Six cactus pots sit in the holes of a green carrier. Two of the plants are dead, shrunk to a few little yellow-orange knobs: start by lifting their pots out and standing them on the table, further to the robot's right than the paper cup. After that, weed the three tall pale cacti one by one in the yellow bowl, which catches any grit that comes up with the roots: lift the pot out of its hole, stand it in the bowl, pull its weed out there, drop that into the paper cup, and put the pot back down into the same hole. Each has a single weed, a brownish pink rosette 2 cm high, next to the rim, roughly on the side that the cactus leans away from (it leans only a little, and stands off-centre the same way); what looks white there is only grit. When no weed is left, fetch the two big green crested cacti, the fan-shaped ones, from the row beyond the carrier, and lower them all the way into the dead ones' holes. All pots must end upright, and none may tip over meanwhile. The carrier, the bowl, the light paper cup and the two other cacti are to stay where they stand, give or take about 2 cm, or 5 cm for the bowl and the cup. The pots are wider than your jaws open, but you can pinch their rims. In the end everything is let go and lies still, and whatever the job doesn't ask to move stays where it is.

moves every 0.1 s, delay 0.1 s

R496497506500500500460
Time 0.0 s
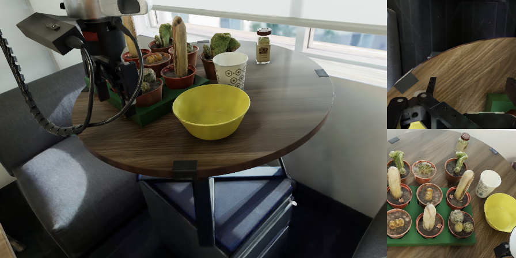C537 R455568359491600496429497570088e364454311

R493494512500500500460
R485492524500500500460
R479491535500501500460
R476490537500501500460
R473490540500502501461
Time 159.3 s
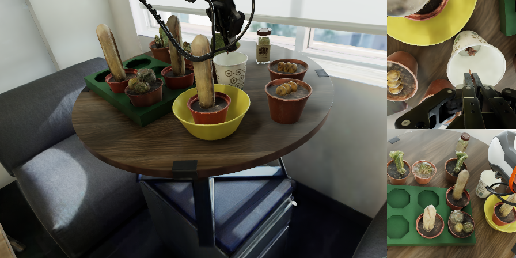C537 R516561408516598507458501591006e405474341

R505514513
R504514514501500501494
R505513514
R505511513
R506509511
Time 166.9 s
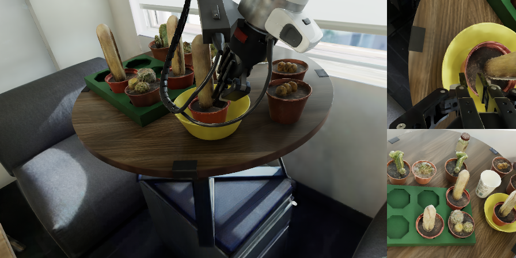C537 R504572366456588519498478598019e420484327

hold
hold
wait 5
R495506501501501501500
R492511502
R490514502
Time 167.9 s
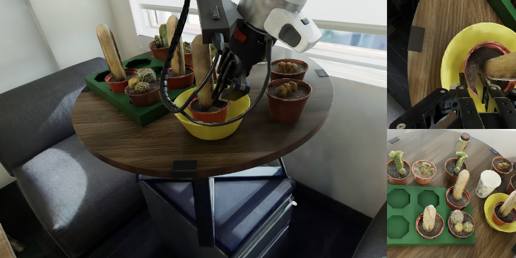C537 R503572366456588519498478598019e419484327

R489512501
R490509502
R491506503
R492505503
R492505503
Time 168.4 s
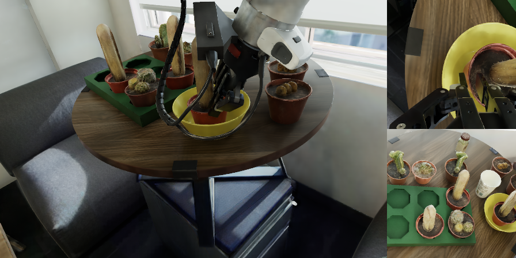C537 R501578367456588519499478598019e419483328

R493504502
R493504502
R495501502
R496499502
R497498502
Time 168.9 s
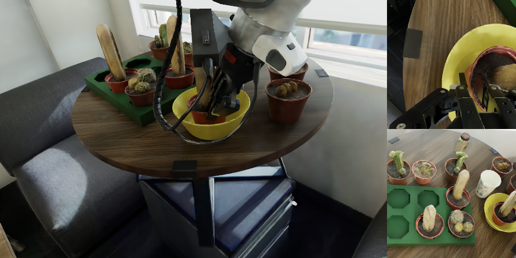C537 R499580367456588519499478598019e418483328

R498497502
R498497501
R498498501
R498498501500500499481
R499499501500500499481
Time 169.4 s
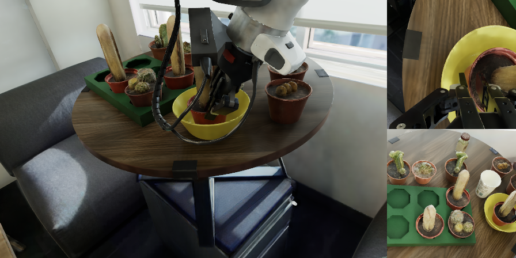C537 R499580367456588519499478598018e418482328

R499500501500500500484
R500500500500500500493
R500501499500500500495
R500501499500500500495
R500501499500500500495
